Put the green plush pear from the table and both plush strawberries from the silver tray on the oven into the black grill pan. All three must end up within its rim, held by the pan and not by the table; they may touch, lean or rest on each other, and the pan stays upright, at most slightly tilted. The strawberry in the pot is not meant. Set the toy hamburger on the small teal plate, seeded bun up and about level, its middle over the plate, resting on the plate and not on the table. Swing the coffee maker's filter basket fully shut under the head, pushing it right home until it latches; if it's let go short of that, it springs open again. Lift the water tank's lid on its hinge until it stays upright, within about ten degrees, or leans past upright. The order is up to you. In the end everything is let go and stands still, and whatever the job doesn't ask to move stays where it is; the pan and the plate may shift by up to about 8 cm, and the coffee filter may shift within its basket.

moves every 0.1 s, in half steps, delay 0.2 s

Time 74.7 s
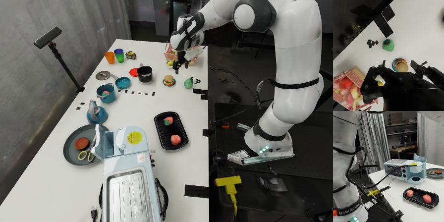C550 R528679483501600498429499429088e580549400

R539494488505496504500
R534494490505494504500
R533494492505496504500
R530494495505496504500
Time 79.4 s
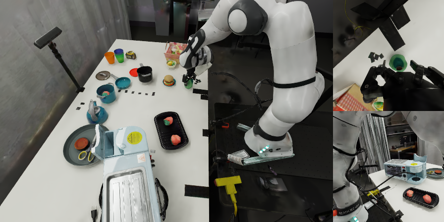C550 R543701480502600501431502428081e578554405

R491512507497500503460
R496510505497500501460
R497508501497500501460
R499506497498500499460
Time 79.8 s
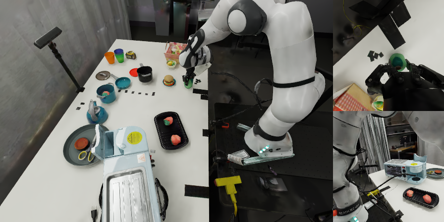C550 R542702481500600501431501428053e578555406

R500504496498500499460
R500504494
R500504494
R502504494
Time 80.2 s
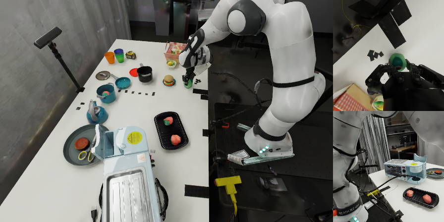C550 R541702482500600501431500428053e578555406

R502504494
R502504494
R502504494
R502504494
R502504494
R502504494
R502504494
R502504494
R502504494
R499478487
R495450479
R488440454
R482432431498502499490
R481436411
R486442398501506498490
R492446394501508496490
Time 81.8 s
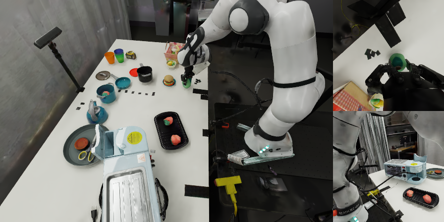C550 R537698476499600499432498427053e578552403

R494450395503508497490
R497450398505508498490
R496450402505508498490
R497452404507508498490
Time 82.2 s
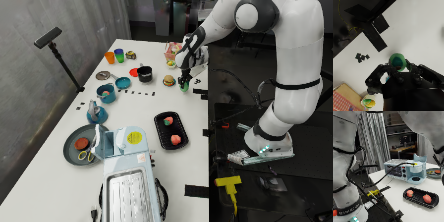C550 R533695464499600497431497428053e578547397

R496452406507506498490
R495452408509506499490
R495454408508506501490
R495454408508506501490
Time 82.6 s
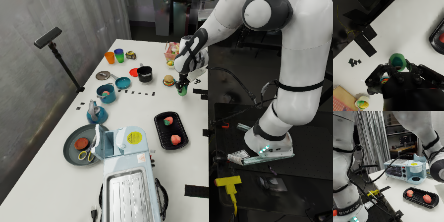C550 R529691450500600496430498429053e580543389

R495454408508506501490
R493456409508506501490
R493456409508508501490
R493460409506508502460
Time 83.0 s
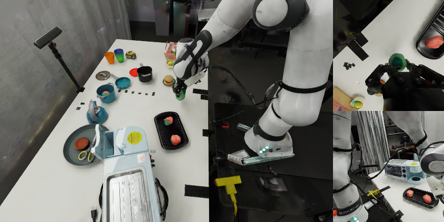C550 R524688435501600497429499429044e582538382

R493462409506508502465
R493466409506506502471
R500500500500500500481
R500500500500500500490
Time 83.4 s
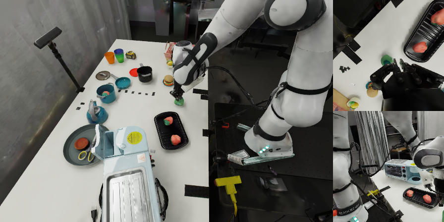C550 R520685424501600497428499430014e584536378

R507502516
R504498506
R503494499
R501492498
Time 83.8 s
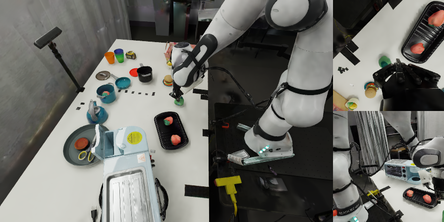C550 R520686423502600497428499430000e583536377

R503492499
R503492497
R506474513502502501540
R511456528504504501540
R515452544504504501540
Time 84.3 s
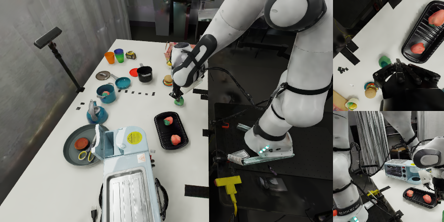C550 R520686423502600497428499430001e583536377

R521454549504504501540
R523464546503502499540
R522476532503500499540
R519482529503500499540
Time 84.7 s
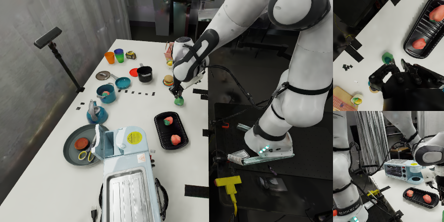C550 R520681429500600498426499433032e586535377

R518486524503500499540
R516488524503500497534
R516488524501498496526
R516488524501498496517
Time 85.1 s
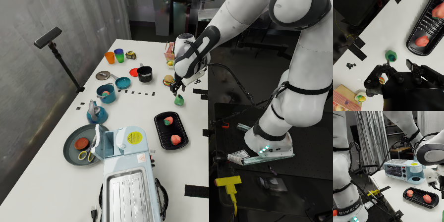C550 R522680433499600499425499434067e587534378

R516490526501498498508
R516490526
R514492518
R511494511
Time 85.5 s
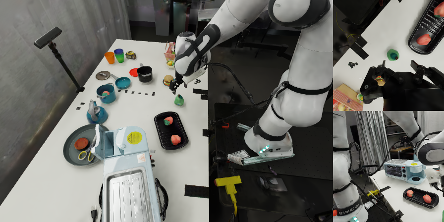C550 R522679436499600499425499434088e587534378

R509496506
R507496503
R507496505
R507496505
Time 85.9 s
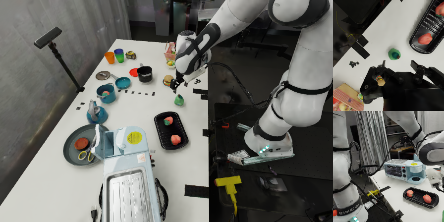C550 R523678437499600499425499434088e587534379

R505496504
R504496501
hold
hold
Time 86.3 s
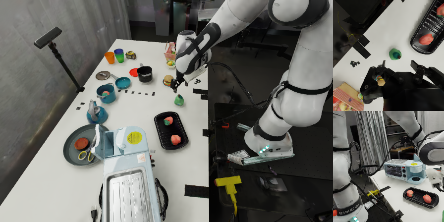C550 R524678438500600499426500433088e588534379

hold
hold
hold
hold
hold
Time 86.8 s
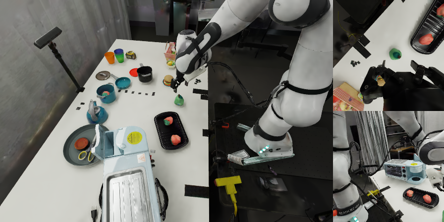C550 R524678438500600500426500433088e588534379

hold
R496514499497490492500
R491526501493478486500
R483536506488468482500
R473548513487460480500
R469558518485456477500
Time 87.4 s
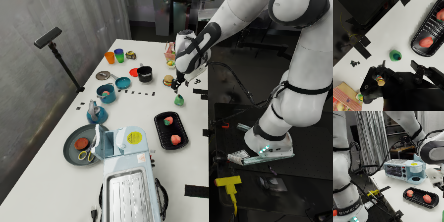C550 R525678437504600497429501429088e587535379

R467564519484454476500
R467566519484454476500
R467566517482454476500
R473568515486464482500
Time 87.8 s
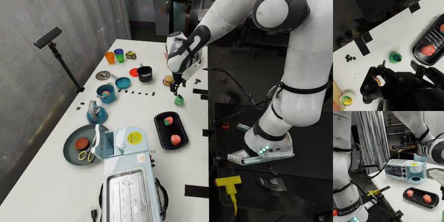C550 R523683437516598492445502416088e580540383

R476572512489472485500
R486576509493482491500
R492574503495488496500
R493560502496494499500
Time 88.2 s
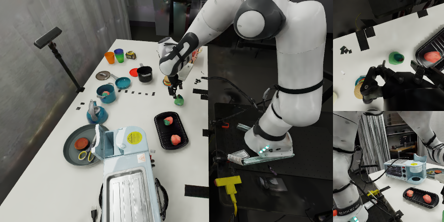C550 R522691439528595489461501408088e571548387

R493552502
R490548505
R488548504500496506500
R487548501500496506500
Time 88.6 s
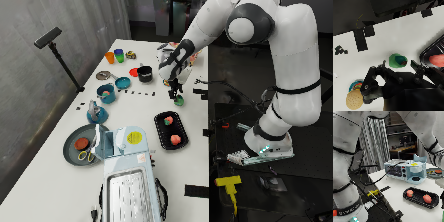C550 R524697438531594488462501408088e567551388

R485540500500496506500
R486540499500496506500
R487538499500496506500
R488540497500498506500
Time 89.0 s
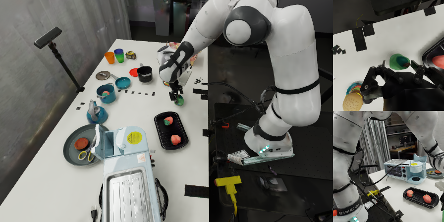C550 R524699438531594488462501407088e567553389

R487536499500498506500
R488536497500498506500
R488534497500498506500
R486530497500498506500
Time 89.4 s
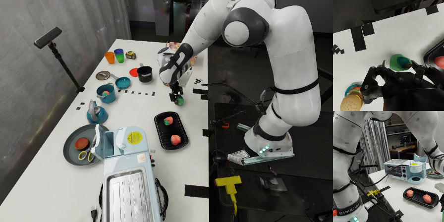C550 R524701438531594489462501407088e566554390

R486528497500498506500
R486526497500498506500
R486524497500498506500
R486524497500498506460
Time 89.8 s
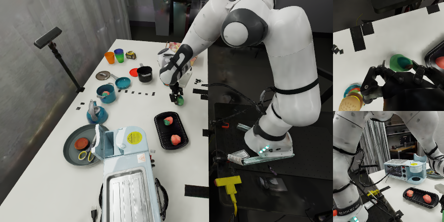C550 R525702438531594489463501407088e565554390

R488522497498498506460
R493516497499500504460
R496508499499500502460
R496500500499500502460
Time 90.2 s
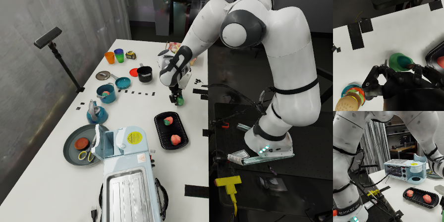C550 R523705438529595489464501407067e565555390

R496498500499500502460
R497496501500500500460
R497496501500500500460
R498496499500500500460
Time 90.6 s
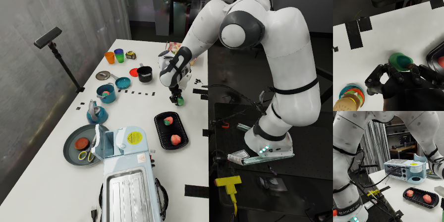C550 R523706438528595489464500407055e564556391

hold
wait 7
R501466496
R500436494
R497414475499508497490
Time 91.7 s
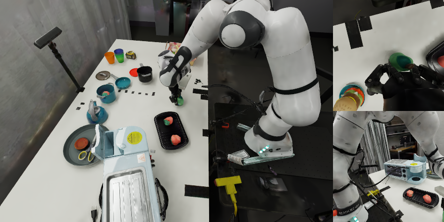C550 R523705438528595489464500407055e565555390

R500402457499516497490
R500412435501522498490
R502430419501526496490
R504448409501526496490
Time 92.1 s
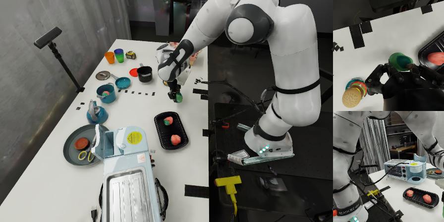C550 R520695436527595487461499408055e568551388

R505460405501526496490
R503470405501526496490
R503476405501526496490
R503484405501528496490
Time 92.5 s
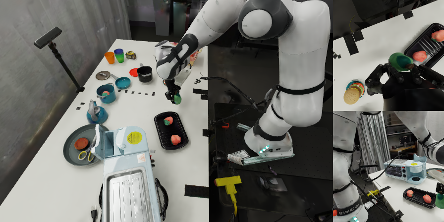C550 R517688424525596484452498413055e572545382

R501490404501528496490
R501494406501528496490
R497498409503526497490
R495500410505526498490
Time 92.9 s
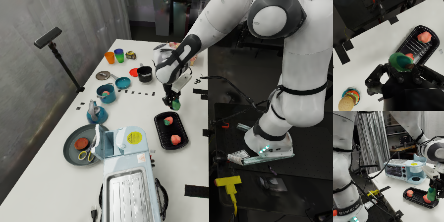C550 R515686408524595480441498419055e575541377

R492502411504526500490
R492502411504528500490
R493502413504528500490
R494504416504528500490
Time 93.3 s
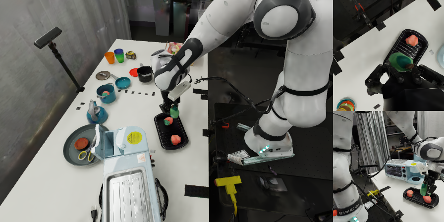C550 R513686396523595478434499425055e575540374

R494506416504528500490
R499522444504522500490
R504540469506516500490
R507554492506512500490
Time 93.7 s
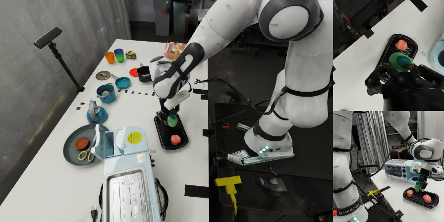C550 R510687382521595475425499434055e575540370

R508564501504510500490
R507556503504508500490
R503552503503506499490
R501546503
